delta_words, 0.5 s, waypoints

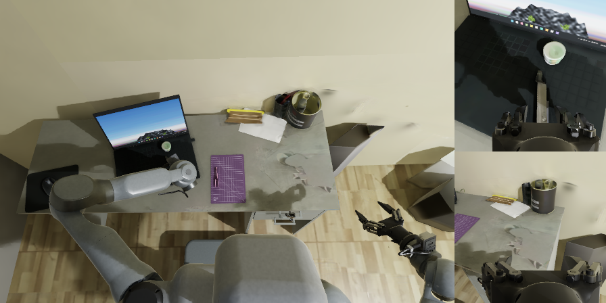R 480 1009 238, -29 60 75, 94 2 35, 89. L -240 1216 463, -31 85 42, 81 0 59, 47. Camera 1242, 0 91 41, 100 1 0

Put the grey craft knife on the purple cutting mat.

L right 1 away 1 tipaway 0 close 42
